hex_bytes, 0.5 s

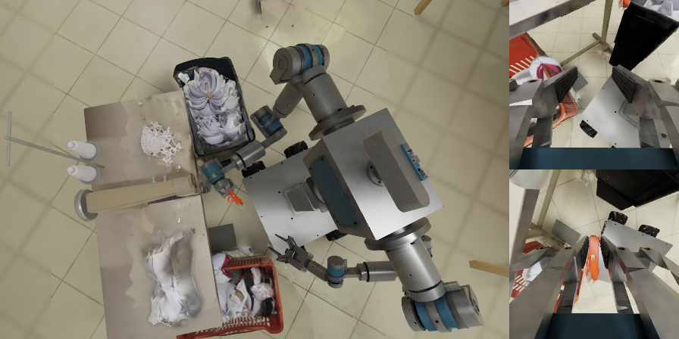R -122 1345 107, 0 100 1, 72 0 70, 20. L 94 1343 -137, -59 74 33, 47 -1 88, 60. Base. Camera 1394, 0 99 16, 100 0 0

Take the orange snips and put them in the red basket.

72D77481580F7FF772FFF92D8238B07D783383B578800800800
